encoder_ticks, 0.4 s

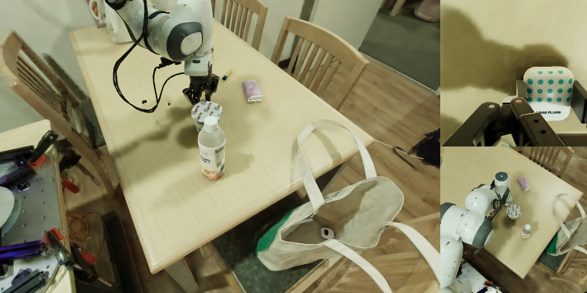R joints 5 46 8 -104 -12 150 100, 617 153 17, 0 0 -100, 97 23 0, 44. Camera 358 -423 556, 31 54 -78, 87 -50 0
2110,2572,2143,863,1908,3749,3186,44

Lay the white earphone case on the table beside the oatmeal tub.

2111,2572,2143,863,1908,3749,3188,66
